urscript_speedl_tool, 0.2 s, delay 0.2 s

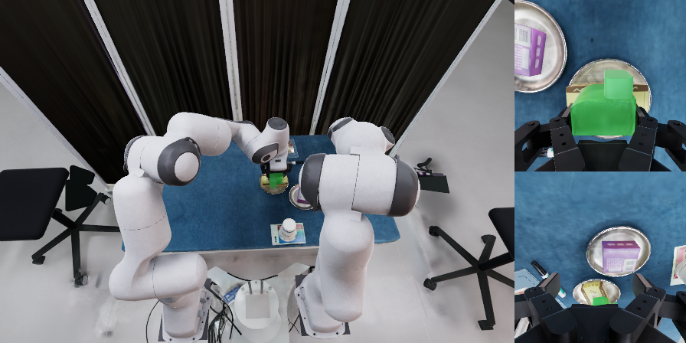R 279 959 621, -44 89 10, -22 0 -97, 82. L 74 1012 659, 3 100 0, -100 3 -4, 57. Camera 1102, -1 83 56, 100 1 0

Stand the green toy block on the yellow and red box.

speedl(in_tool([0.000, 0.000, 0.000, 0.00, 0.00, 0.00]), a=5) # right
rq_move(8) # right
speedl(in_tool([0.001, -0.002, 0.000, 0.02, 0.00, 0.01]), a=5) # left
rq_move(120) # left
